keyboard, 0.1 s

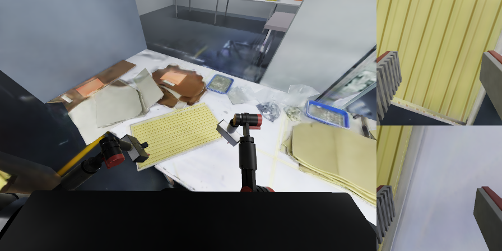R 235 676 382, 11 97 23, 63 11 -77, 48. L -255 676 299, 15 94 29, 63 14 -76, 49. Base. Camera 786, 0 81 59, 100 0 0

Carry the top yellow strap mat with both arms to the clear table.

R> a4 f3 w3 k1 e1 x6 L> d4 f3 s1 k1 e1 j1 x8
